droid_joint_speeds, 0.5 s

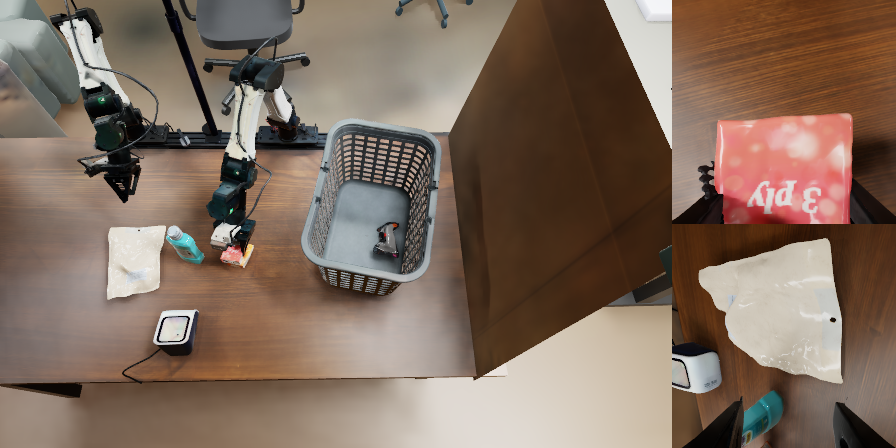R joints 21 61 35 -24 13 105, 288 -181 139, 66 1 -75, -75 -1 -66, 45. L joints -18 106 59 -7 -4 -5, 429 121 65, 58 -13 -81, -21 -98 1, 51. Camera 919 392 1192, -45 1 -89, 0 100 1

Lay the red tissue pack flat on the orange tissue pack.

[0.00, 0.00, 0.00, 0.00, 0.00, 0.00, 0.56, 0.00, 0.00, 0.00, 0.01, 0.00, 0.00, 0.57]
